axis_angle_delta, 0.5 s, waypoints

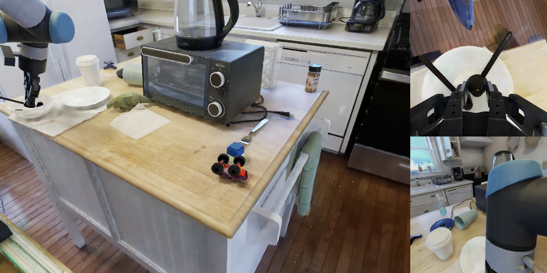R 369 382 59, -26 31 -92, 36 91 20, 26. Camera 2 -557 419, 70 45 -55, 53 -85 -2

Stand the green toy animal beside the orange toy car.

position: -0.2 0.0 0.4; gripper: 3.8
